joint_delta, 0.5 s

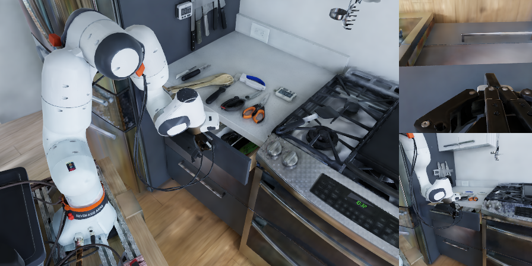R joints -1 14 13 -151 16 181 -20, 475 82 -83, 24 9 -97, -25 97 2, 0. Camera 33 -660 873, 35 61 -71, 87 -50 0

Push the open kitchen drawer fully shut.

R511581500585490579492500
